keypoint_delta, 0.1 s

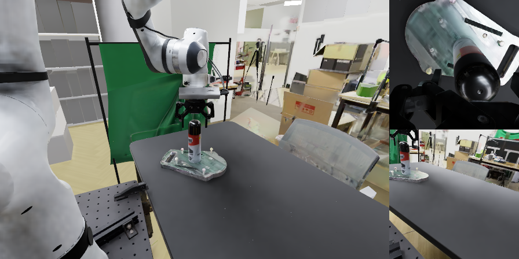R 0 311 674, -1 100 1, -100 -1 -4, 87. Camera 491, 0 43 90, 100 0 0

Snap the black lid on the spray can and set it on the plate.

R500454499504501499495501498
